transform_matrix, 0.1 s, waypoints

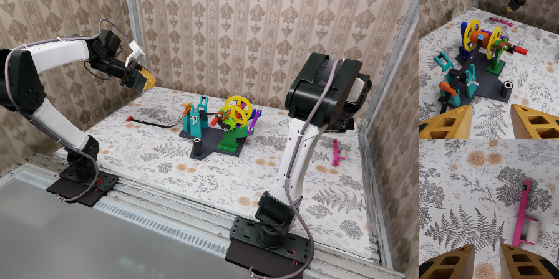R 423 -410 125, 56 10 -82, 25 -97 5, 21. L 257 183 271, 38 -82 -43, -88 -46 10, 35. Camera -405 -304 598, 76 31 -58, 38 -92 0
right matrix: 0.792 0.247 0.559 0.423 0.229 -0.968 0.103 -0.410 0.566 0.046 -0.823 0.125; gripper: 0.021
left matrix: 0.283 -0.883 0.375 0.257 -0.342 -0.459 -0.820 0.183 0.896 0.104 -0.432 0.271; gripper: 0.035

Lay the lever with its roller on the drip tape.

right matrix: 0.859 0.032 0.511 0.477 0.101 -0.989 -0.108 -0.455 0.502 0.144 -0.853 0.089; gripper: 0.022
left matrix: 0.231 -0.879 0.418 0.261 -0.365 -0.476 -0.800 0.183 0.902 0.032 -0.431 0.273
